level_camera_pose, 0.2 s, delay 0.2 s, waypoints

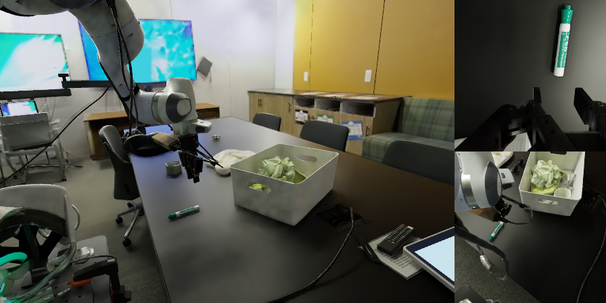R -139 355 854, 4 100 4, -59 -1 81, 42. Camera 505, -1 29 96, 100 5 0
R465589463504600504441499581042

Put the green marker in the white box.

R462598465502600503446499584042
